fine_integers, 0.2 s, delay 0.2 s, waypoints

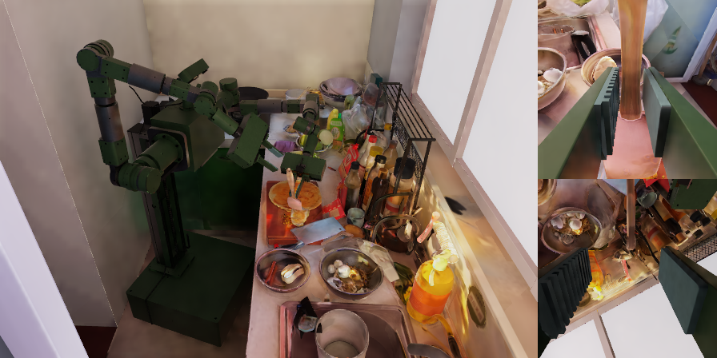R 442 -239 395, 65 32 -69, 0 91 42, 49. L 478 -135 208, -1 -90 -43, -100 1 1, 17. Camera 787 -1241 1052, -28 77 -56, 94 34 0
44198,-23945,39457,2007,23819,5224,4851,47813,-13528,20833,15225,-15318,9507,1660

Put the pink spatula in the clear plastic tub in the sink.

44554,-22097,38960,1978,23806,5172,4902,47797,-13527,20800,15268,-15339,9501,0
